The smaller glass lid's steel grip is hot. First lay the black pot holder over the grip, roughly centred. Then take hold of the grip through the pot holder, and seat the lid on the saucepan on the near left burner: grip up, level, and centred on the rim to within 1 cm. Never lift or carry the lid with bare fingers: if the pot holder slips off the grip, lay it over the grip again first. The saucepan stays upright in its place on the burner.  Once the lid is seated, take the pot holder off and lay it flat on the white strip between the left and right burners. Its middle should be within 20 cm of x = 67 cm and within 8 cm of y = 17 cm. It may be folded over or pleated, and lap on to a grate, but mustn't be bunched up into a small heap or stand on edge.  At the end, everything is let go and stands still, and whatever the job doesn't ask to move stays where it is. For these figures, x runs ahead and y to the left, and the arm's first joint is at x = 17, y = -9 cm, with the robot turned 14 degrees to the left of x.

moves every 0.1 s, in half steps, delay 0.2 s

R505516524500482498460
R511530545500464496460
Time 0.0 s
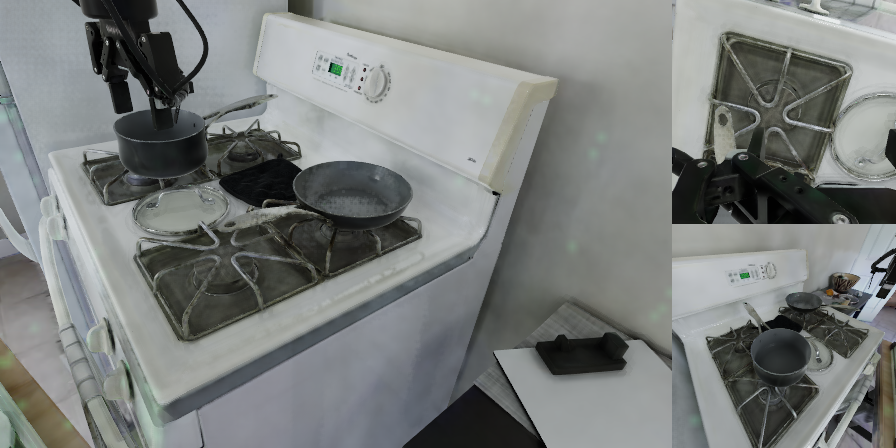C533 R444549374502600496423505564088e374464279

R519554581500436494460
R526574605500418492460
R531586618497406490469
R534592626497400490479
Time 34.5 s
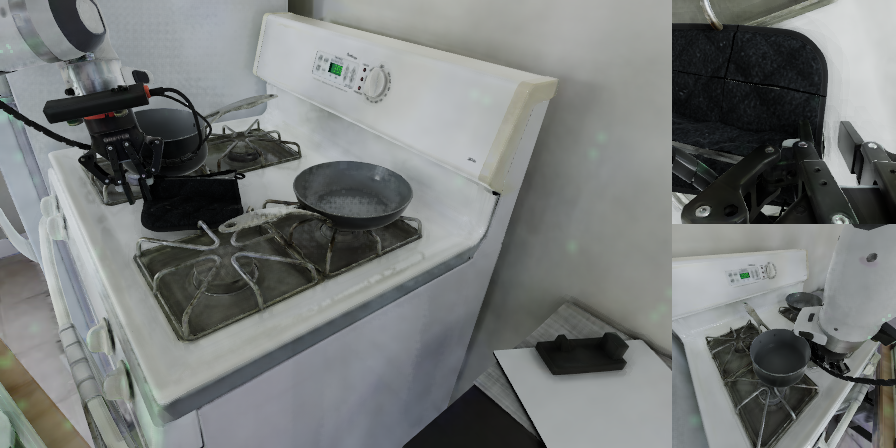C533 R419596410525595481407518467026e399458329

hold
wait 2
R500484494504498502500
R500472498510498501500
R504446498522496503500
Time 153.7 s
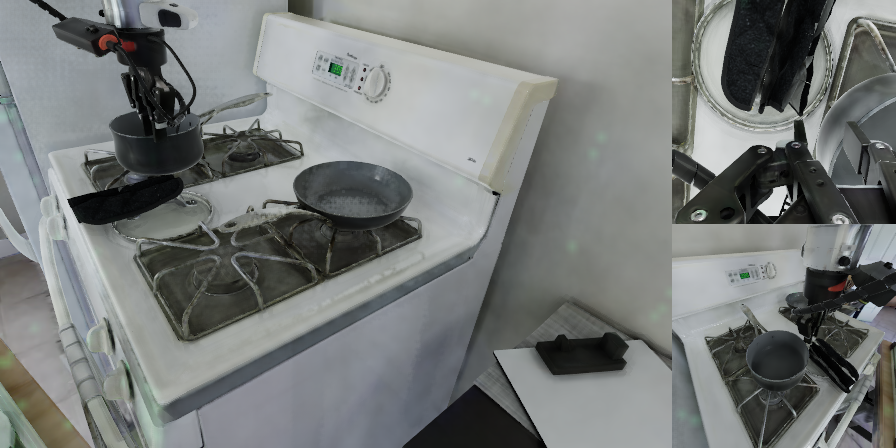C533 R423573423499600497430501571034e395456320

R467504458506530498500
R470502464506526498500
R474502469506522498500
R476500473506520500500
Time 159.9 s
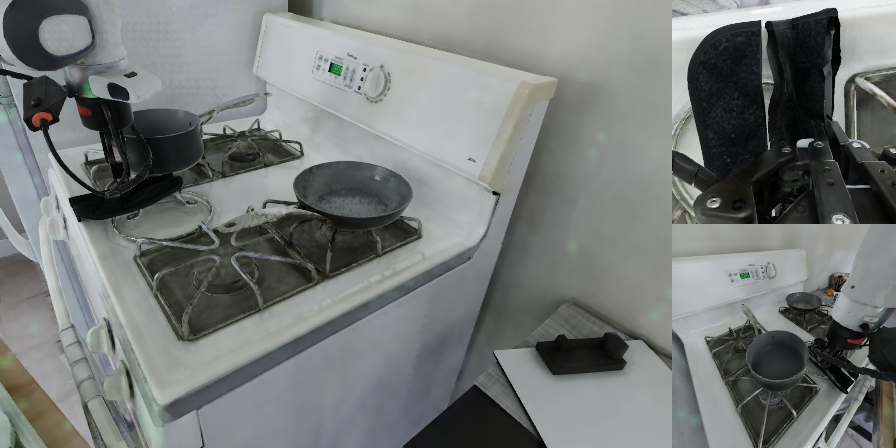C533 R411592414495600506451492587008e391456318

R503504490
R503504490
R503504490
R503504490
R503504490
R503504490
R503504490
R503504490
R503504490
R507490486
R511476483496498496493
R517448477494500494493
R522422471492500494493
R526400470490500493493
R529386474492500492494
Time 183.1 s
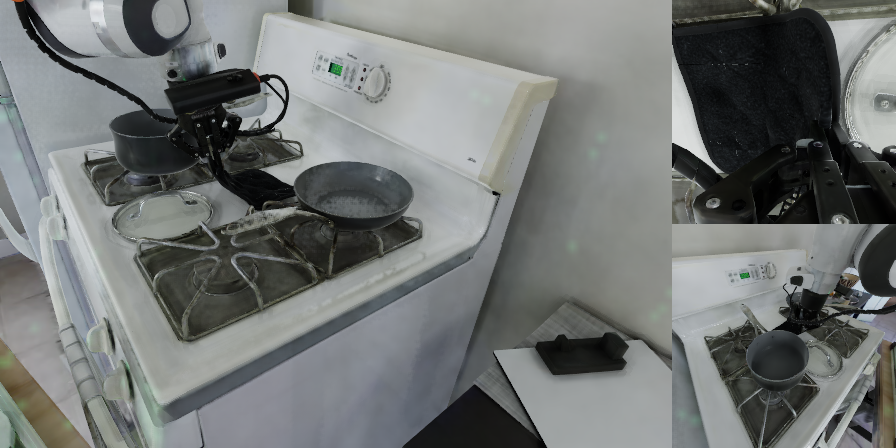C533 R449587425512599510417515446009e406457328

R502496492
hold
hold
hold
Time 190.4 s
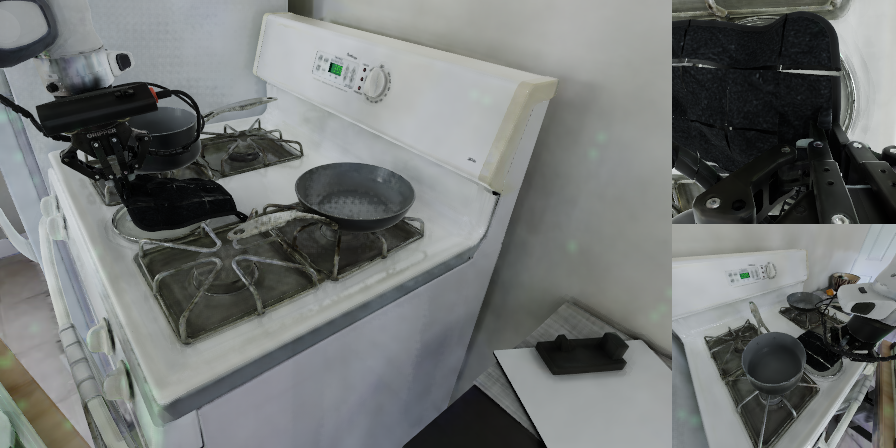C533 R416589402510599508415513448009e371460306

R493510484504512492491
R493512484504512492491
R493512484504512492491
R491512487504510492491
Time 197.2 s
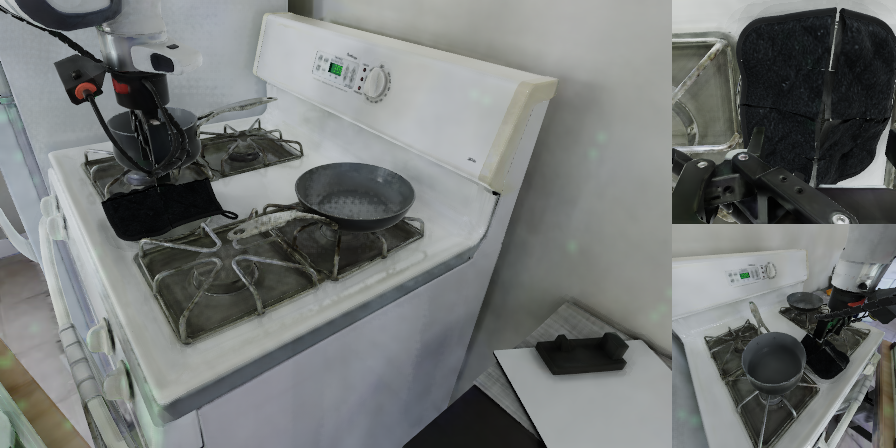C533 R429583408498600500446499584088e367462321

hold
R506500500
R508498500
R506498498
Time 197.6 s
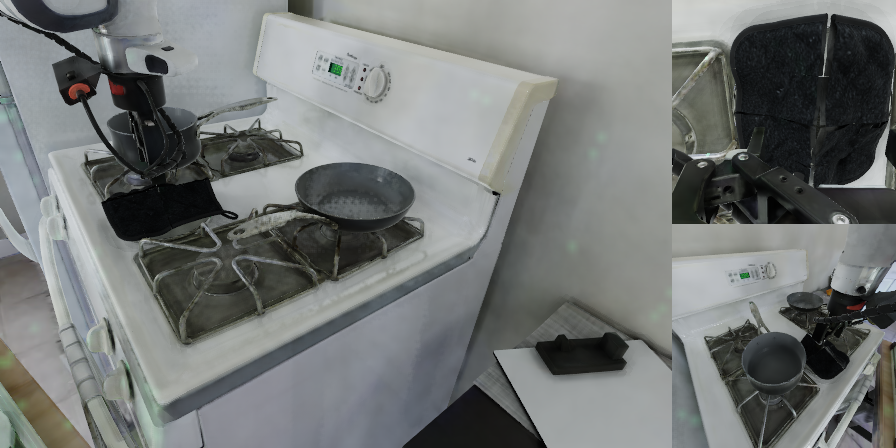C533 R428583408498600499448499585088e367463322

R504498498
R504498498
hold
hold
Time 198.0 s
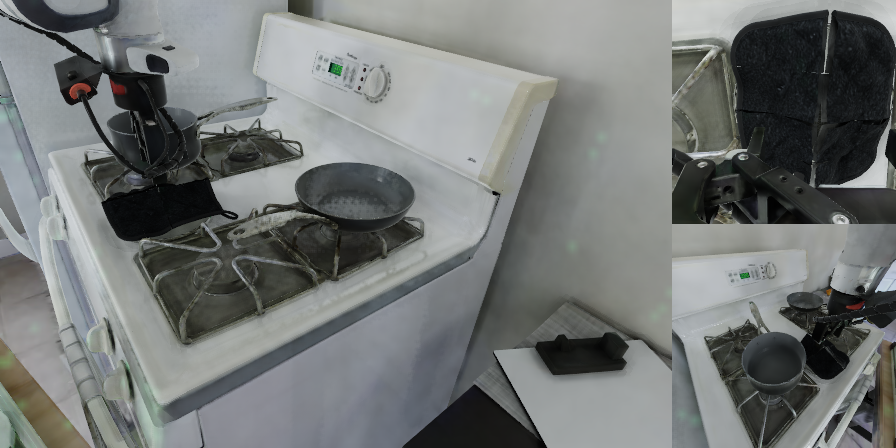C533 R429583408499600500448500586088e367463322

hold
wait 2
R498520498
R496536500
R496550500
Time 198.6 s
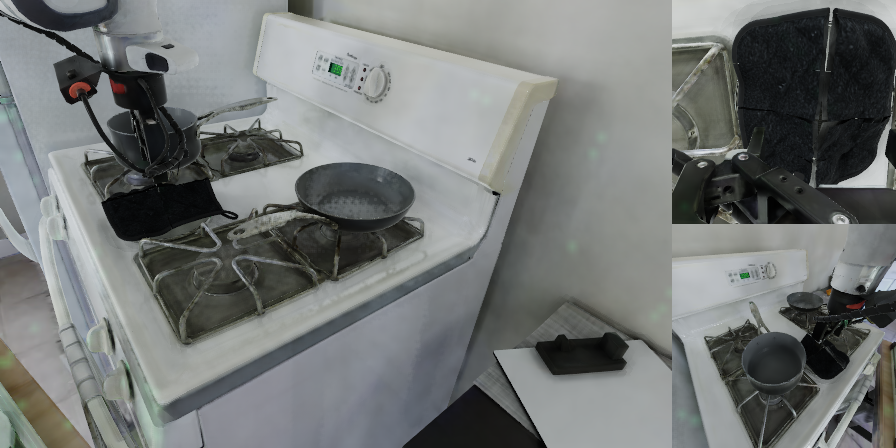C533 R429583408500600500448500586088e366463322

R494554502500502502500
R494544504
R494538504500504506500
R496532506500502506500
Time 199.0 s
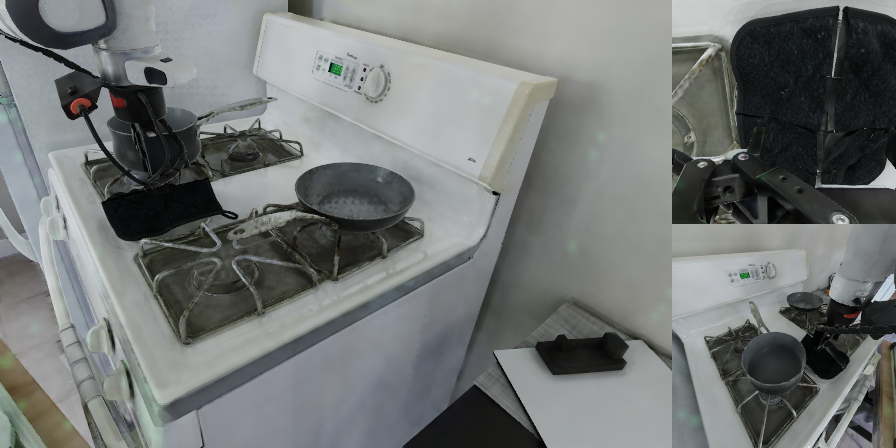C533 R429589408502600499448502585088e368463324

R496528506
R494526506
R494524504
R494524504
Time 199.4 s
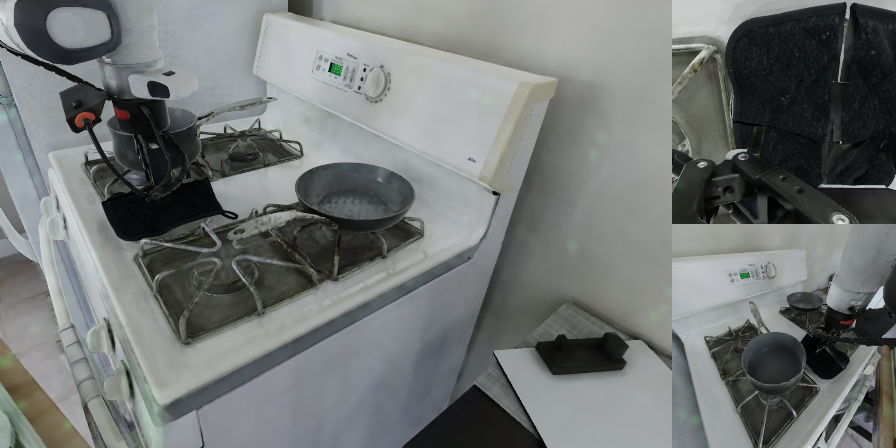C533 R429593408502600499448502585088e371462327

R494522504
R492516506502500504480
R490510509502498504480
R492506508502498504481
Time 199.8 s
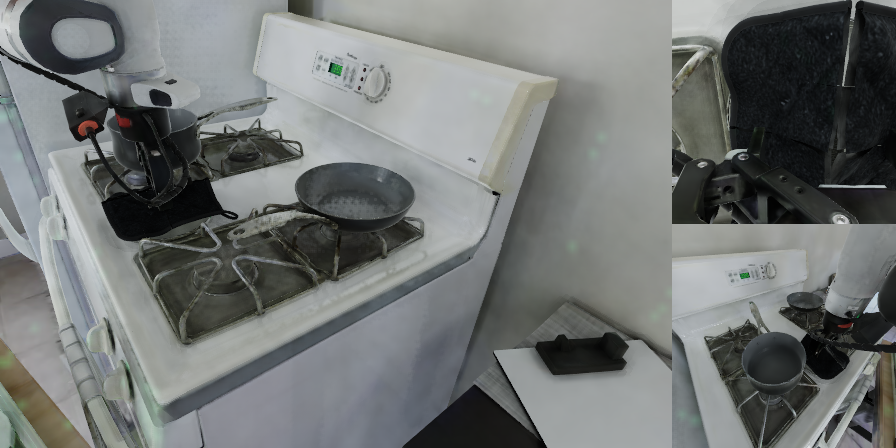C533 R429596408501600499448502585087e373461328

R492504506500500504492
R494504504
R494504504
R494502506
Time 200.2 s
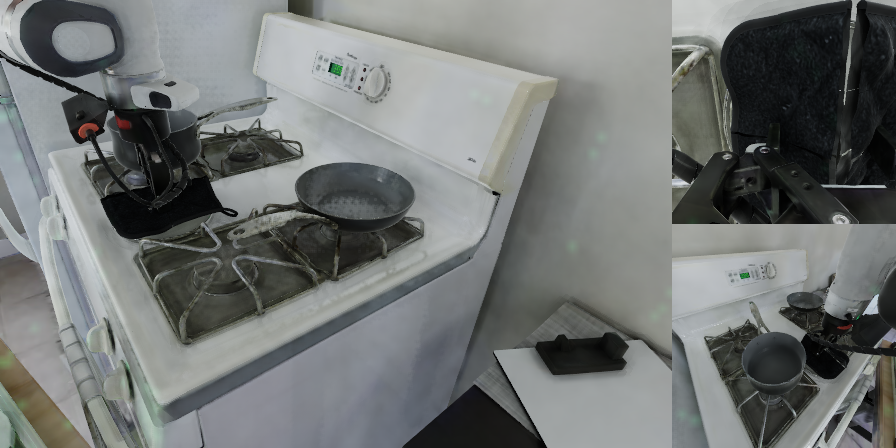C533 R429596408502600499447502585068e374461329

R496502506
R496500506
R496500506
R498498506
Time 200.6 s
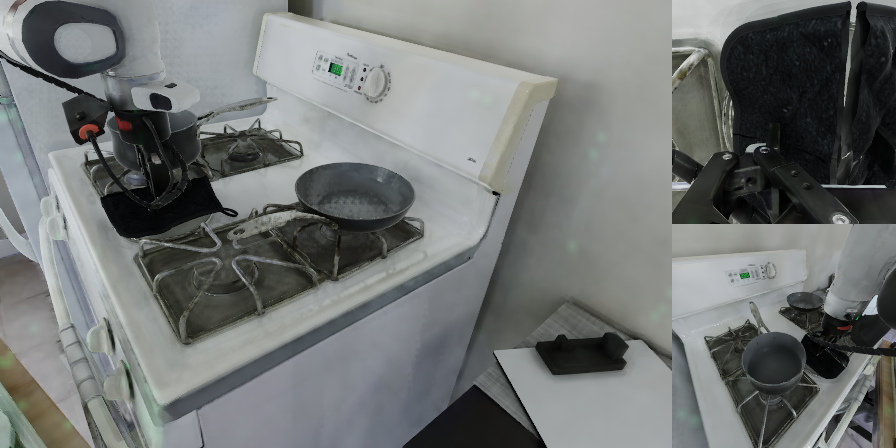C533 R428597408500600499448501585068e376461329

R500498504
hold
hold
hold
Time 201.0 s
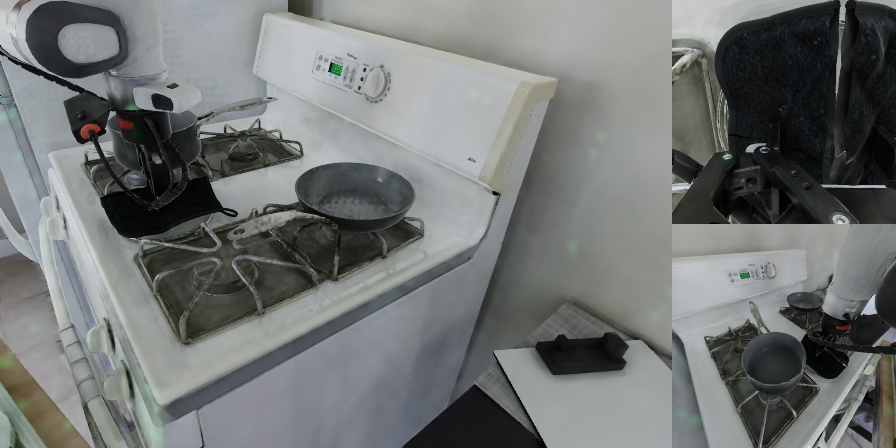C533 R428596409499600499448500585068e377461329

hold
R502500498500496498492
R504502498502492498492
R502502498502492498460
R502502498502494500460
R500504496500494500460
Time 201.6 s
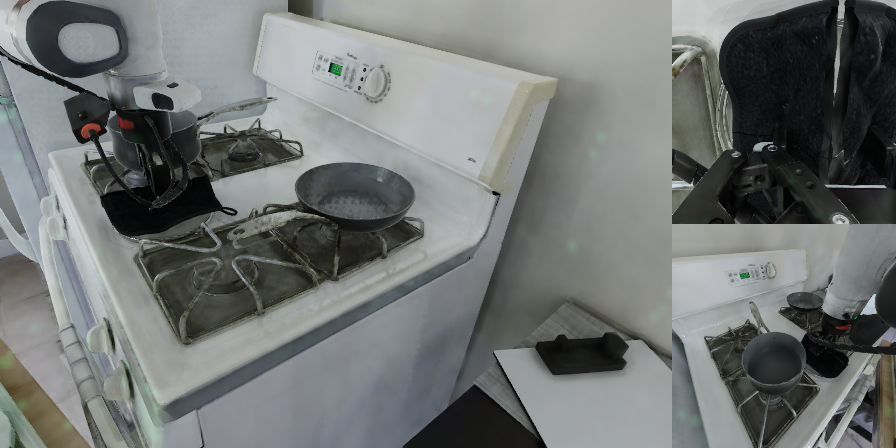C533 R428596410500600500447500585058e377461329

R498506492500494500460
R497510486498494502461
R497510484498494502465
R497510484498494502467
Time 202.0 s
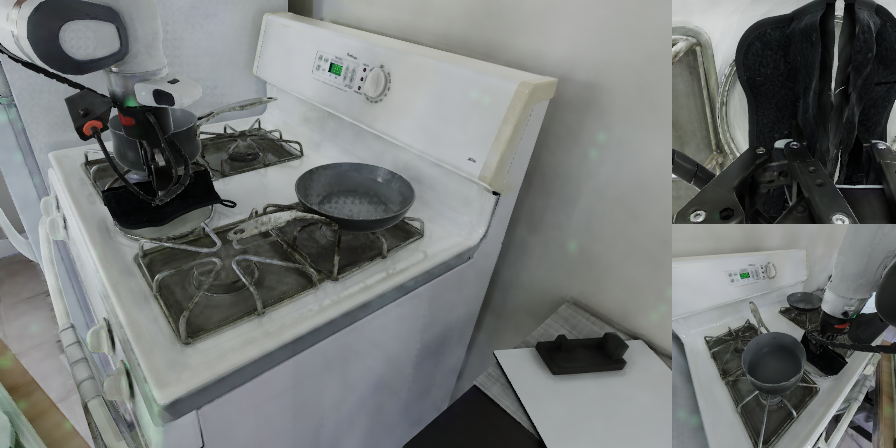C533 R429595411501600501447500585034e377461329

R497510484498494502468
R497510484498494502468
R497510484498494502468
R497510484
R497510484
R497510484
R497512484
R497510484
R497512484
R497512484
R497512484
R497512484
R497512484
R497512484
R497512484
R497504488
R498498492
R498494492
R497492490
R497488490
R497486488
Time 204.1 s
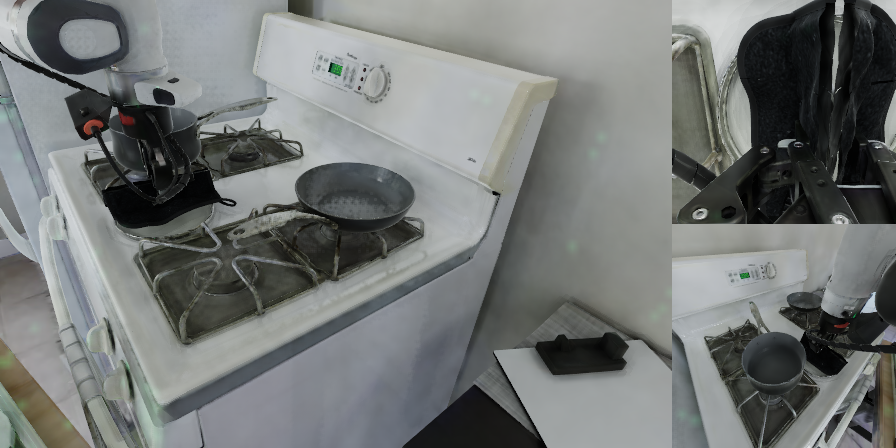C533 R429595411501600501447500585031e377460329

R497482488
R497480488
R495476488
R495474488498494500473
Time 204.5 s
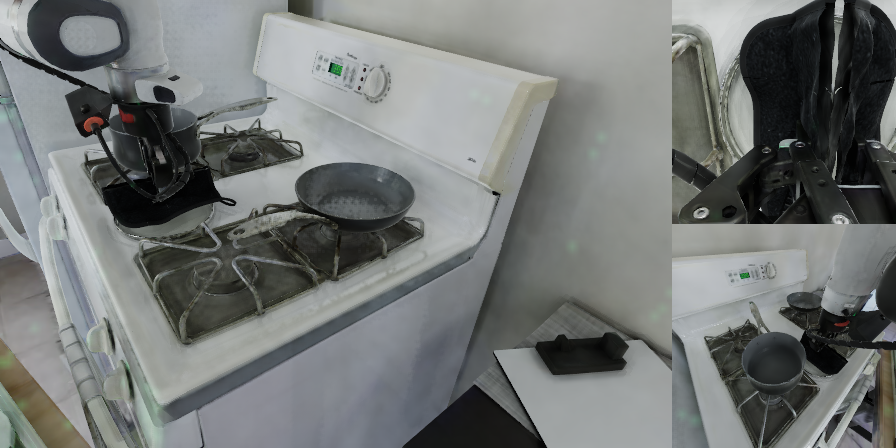C533 R429594411500600501447500585028e377460328

R493470488498494500474
R491468490498494500475
R492462492500496500477
R492456494500496502477
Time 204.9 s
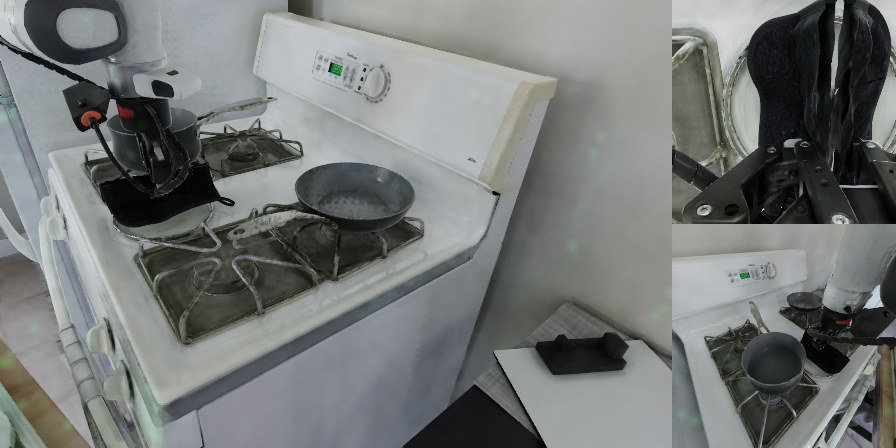C533 R428592410500600499446501584023e375461327

R494460498502496502478
R494468500
R494476502504496502490
R492480500504496504490
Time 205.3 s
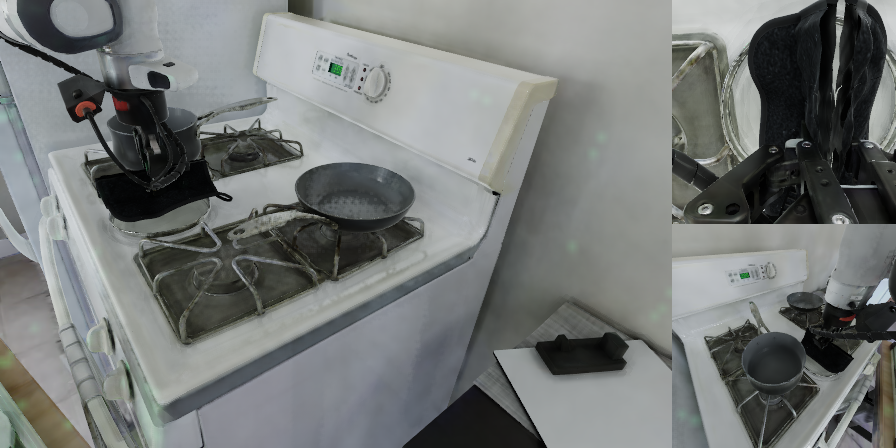C533 R428589410501600498446502584022e372461325

R492482500504496504490
R494482500502496504490
R496484500
R498488500
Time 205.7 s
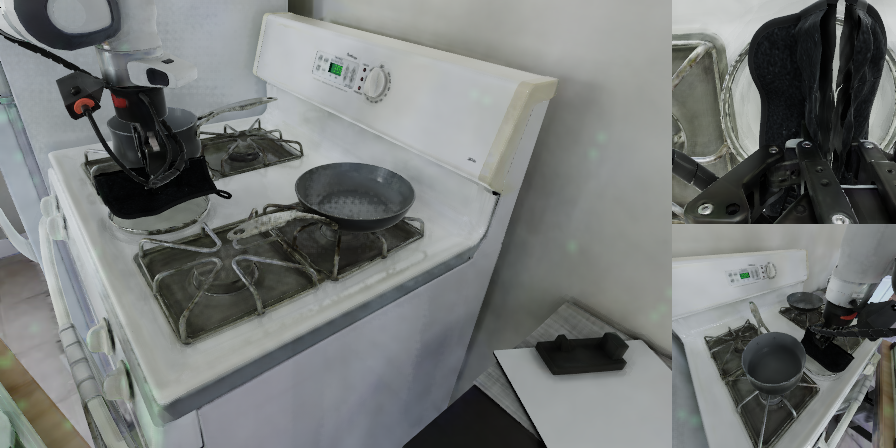C533 R428588410500600499446501584022e370462324

R498494500
hold
hold
hold
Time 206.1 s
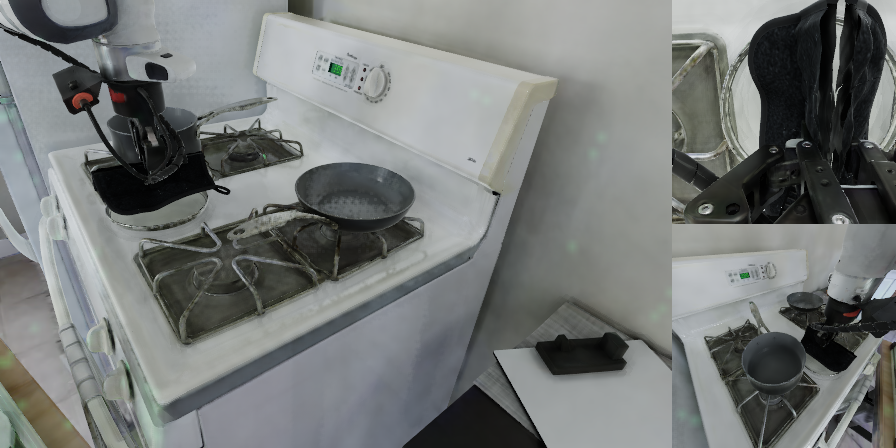C533 R427586410500600500445501583022e369462323

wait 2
R500486500
R500468500
R500436502
R500408504
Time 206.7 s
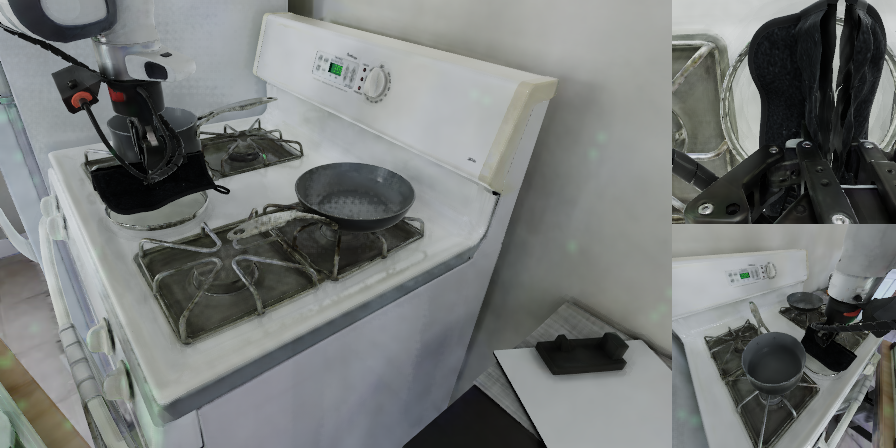C533 R427585409499600499445500583022e367462322

R500390504
R502382502
R502382500
R506384498500500494490
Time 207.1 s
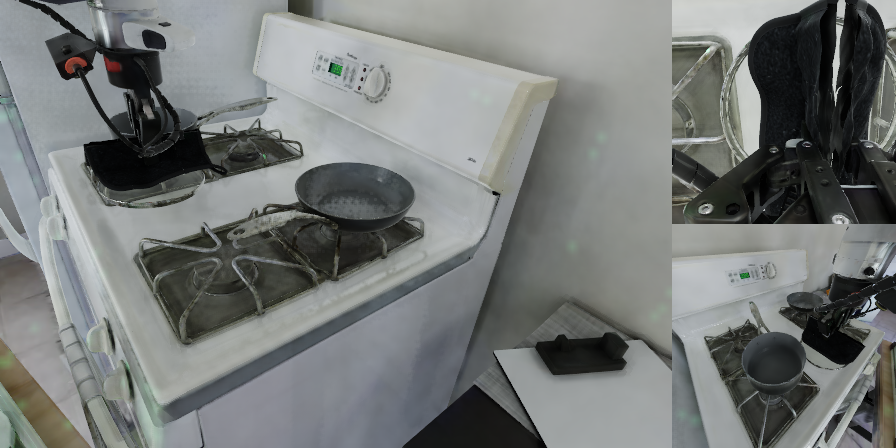C533 R427571411497600500445498584022e363464318

R501398518498500494490
R498412538498500494490
R492446563496500494490
R491474579494504496490
